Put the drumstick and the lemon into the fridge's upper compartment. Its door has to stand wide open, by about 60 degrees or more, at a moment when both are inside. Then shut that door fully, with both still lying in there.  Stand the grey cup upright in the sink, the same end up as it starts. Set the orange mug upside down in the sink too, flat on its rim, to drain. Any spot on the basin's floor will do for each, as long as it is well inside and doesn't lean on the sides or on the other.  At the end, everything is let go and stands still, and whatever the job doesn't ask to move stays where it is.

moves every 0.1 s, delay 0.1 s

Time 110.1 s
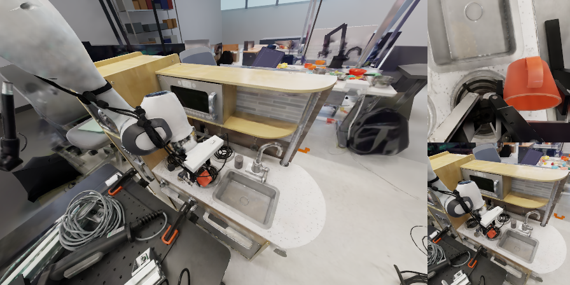C543 R485618322524596485436504423058e409467298

R497492491
R498493492
R498493492
R498494493
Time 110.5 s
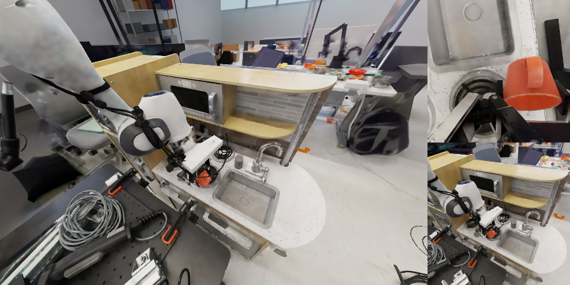C543 R484617321524596486436505424058e409466298

R499495495
R499496497
hold
hold
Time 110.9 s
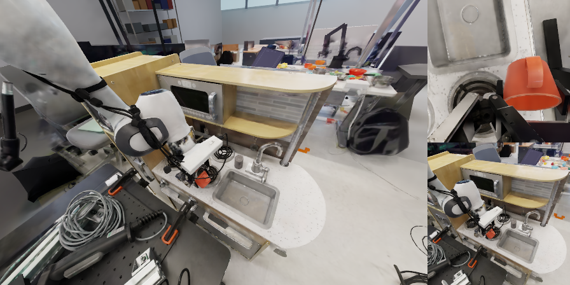C543 R484616319523596486435505424058e409464296

hold
R501502501
R501502501
R501502501
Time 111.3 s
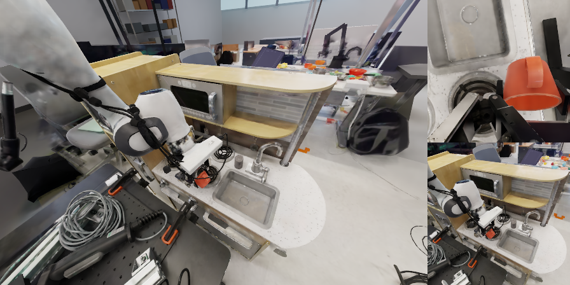C543 R484615319523596486434505425058e409464296

R501502501
R501502501
R501502501
R501502501
R502510509497498498490
R503518516495495496490
R504528526492492494490
R505536532490489493490
R507535529490490493490
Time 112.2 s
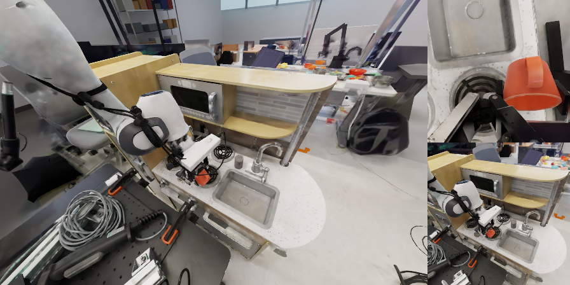C543 R483619324527595485439505421058e407468299

R509538528491492493490
R511537524492493494490
R511530518493495496490
R510527514495497497490
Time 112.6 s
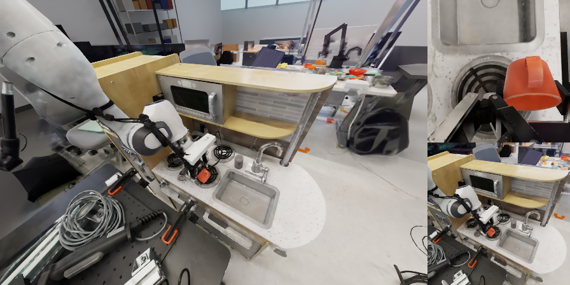C543 R483628332534592481446502416058e401480306

R509524511496499498490
R507517508497500499490
R504514506
R503512505
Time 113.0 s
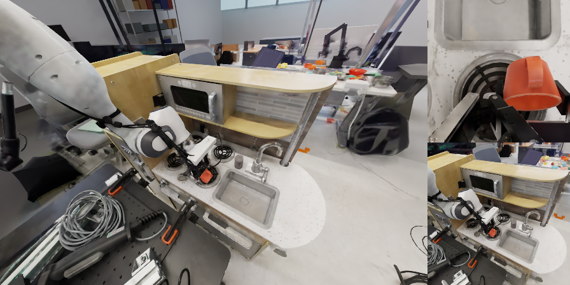C543 R485634334536591480448501414058e400488309

R502509504
R501507503
R501506502
R501505501
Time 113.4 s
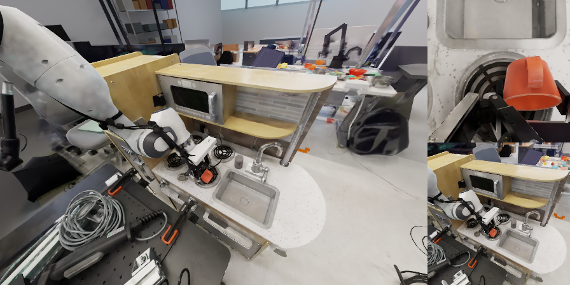C543 R485636335537591479449501414058e400490310

R501505500498501501517
R501505500499501501517
R501505500499500500517
R501504500500500500511
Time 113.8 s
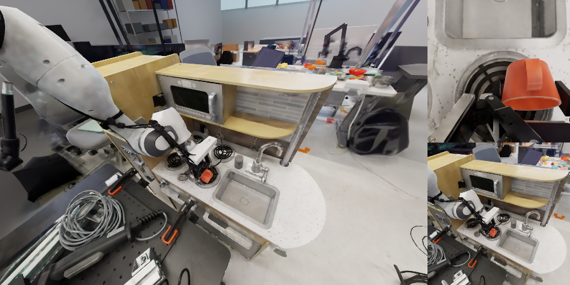C543 R486636335536591478448500415069e400491310

hold
hold
R499497501
R499497501
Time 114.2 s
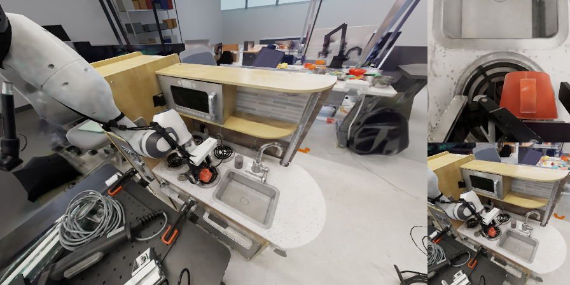C543 R486638335537590477448500415075e400492310

R499497500
R499497500
R498497500
R498497500
R497497501501500502500
R497497500502500503500
R497497499503500504500
R497498498504499506500
R497497498506498508500
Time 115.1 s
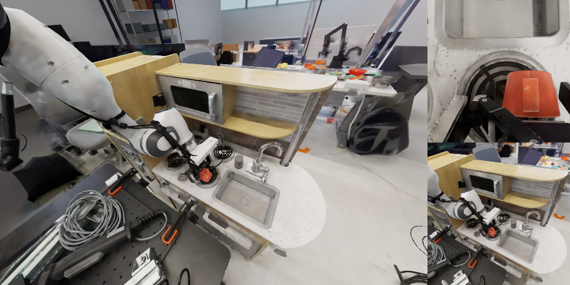C543 R486637336534591479447501415075e403491310

R497496499507498509500
R497494499508498510500
R497493499509498510500
R495493498509498510500
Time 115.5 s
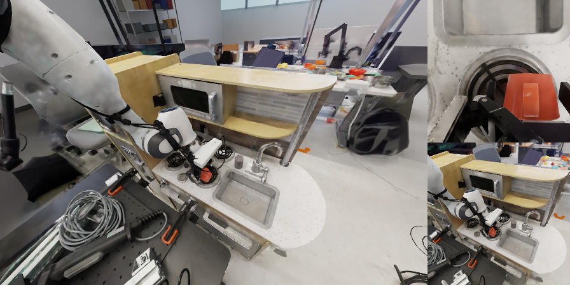C543 R486636337527595486447502415075e412486307

R494494498509497510500
R494495497508497510500
R493496497508497510500
R493497496507498510500
